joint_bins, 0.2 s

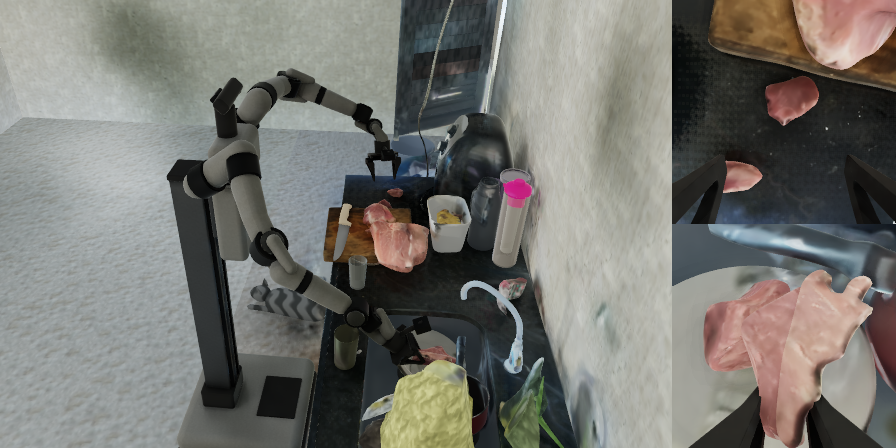R joints -35 42 -43 -55 54 12 -14, 589 -362 108, 71 16 -69, 22 -98 0, 24. L joints -54 74 -58 -90 21 9 -62, 439 364 258, 12 -36 -93, -96 -29 -1, 73. Camera 504 -1525 1339, -10 82 -56, 99 13 0

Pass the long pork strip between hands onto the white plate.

130 131 126 124 130 127 130 0 128 128 128 128 128 128 128 211
